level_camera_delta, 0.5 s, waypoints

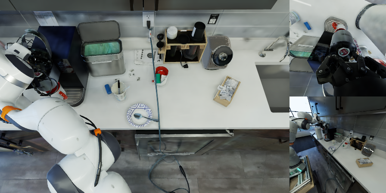R -533 752 511, -7 90 43, -98 3 -21, 64. Camera 1061, 0 89 45, 100 0 0

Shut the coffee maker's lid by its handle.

R506452485500500499499
